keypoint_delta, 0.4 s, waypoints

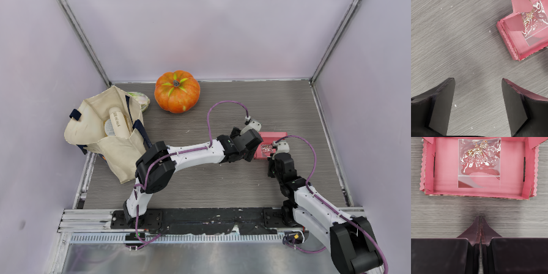R 278 943 396, -2 63 78, 100 -2 4, 0. L 137 861 440, 31 71 63, 87 5 -49, 65. Camera 962, -2 87 50, 100 2 0

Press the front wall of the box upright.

R493500513501491507501491506 L500500500496500502504500498
